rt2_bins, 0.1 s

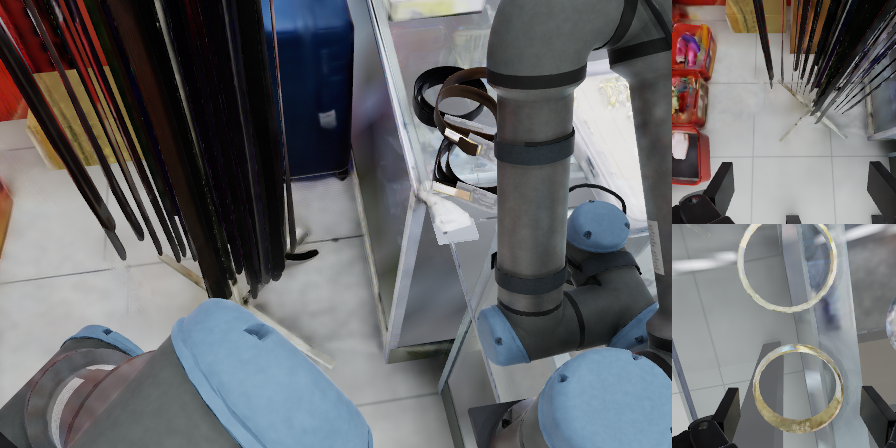R 245 -417 28, 0 0 -100, -17 -99 0, 80. L 377 370 608, 47 -2 -88, 0 -100 2, 88. Camera -152 -15 1032, 54 -9 -83, -16 -99 0

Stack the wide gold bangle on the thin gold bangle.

0 127 128 127 128 128 128 21 128 128 128 128 128 128 0
